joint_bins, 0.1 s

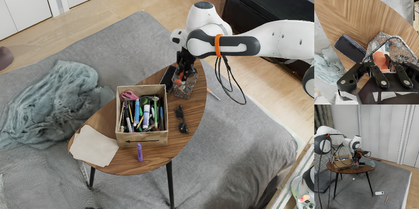R joints 2 23 -3 -95 11 120 -69, 678 22 94, 8 15 -99, -90 43 0, 35. Camera 176 764 1054, 40 -46 -79, -75 -66 0

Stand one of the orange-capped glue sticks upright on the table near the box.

128 128 128 128 128 128 128 101
